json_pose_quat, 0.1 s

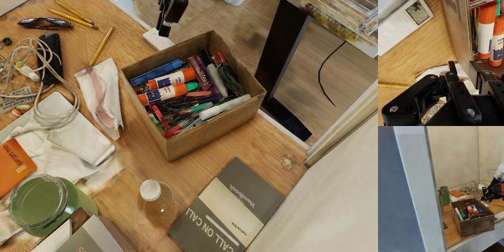R 590 -6 137, 47 8 -88, 41 86 30, 23. Camera 835 373 572, -28 -34 -89, -77 64 0
{"arm": {"position": [0.590, -0.006, 0.137], "rotation": [0.224, 0.244, 0.938, 0.102], "gripper": 0.023}}

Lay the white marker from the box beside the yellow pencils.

{"arm": {"position": [0.580, 0.031, 0.151], "rotation": [0.247, 0.181, 0.942, 0.136]}}
